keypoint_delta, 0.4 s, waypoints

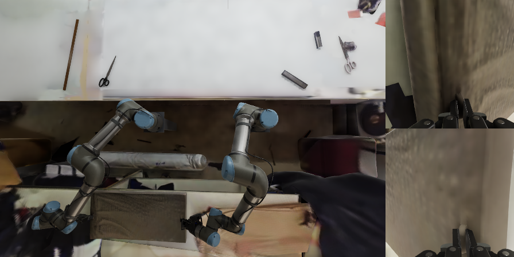R -172 1201 -608, -70 72 -1, 72 70 1, 9. L -859 1199 -610, 63 75 -20, 77 -64 1, 9. Camera 1283, -8 100 4, 100 8 0

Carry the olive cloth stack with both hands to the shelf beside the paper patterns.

R502508501506507501493494502 L500508500494505499508494499
